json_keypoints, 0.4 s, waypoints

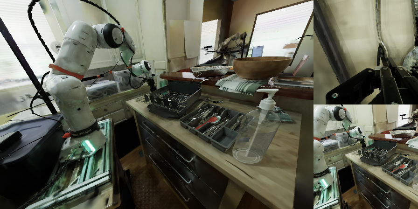R 530 334 31, 7 -39 -92, -5 92 -40, 3. Camera 215 -554 383, 30 85 -43, 92 -38 -11
{"arm": {"points": [521.5, 380.9, 141.4, 530.1, 323.2, 35.9, 529.0, 344.5, 26.7]}}

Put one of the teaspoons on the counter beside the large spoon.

{"arm": {"points": [520.9, 377.5, 136.4, 532.8, 310.4, 35.6, 531.9, 346.8, 19.2]}}
